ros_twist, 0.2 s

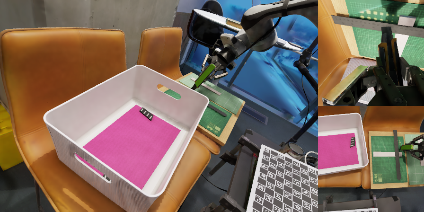R 627 -302 130, 22 64 -74, -97 4 -25, 32. Camera 455 442 440, 33 -73 -60, -77 -57 27

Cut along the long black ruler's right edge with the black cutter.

twist: {linear: {x: 0.000, y: 0.000, z: -0.003}, angular: {x: 0.00, y: 0.00, z: 0.00}}
gripper: {position: 0.000}
